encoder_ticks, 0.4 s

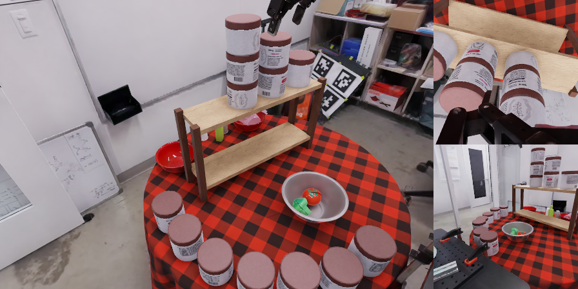R joints -74 9 75 -102 -13 123 5, 655 -35 545, 32 -4 -95, -1 100 -4, 88. Camera 294 493 720, 59 -50 -63, -68 -73 -5
1208,2148,2901,883,1895,3449,2103,88

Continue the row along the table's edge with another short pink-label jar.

1310,2233,2836,946,1811,3452,2197,88
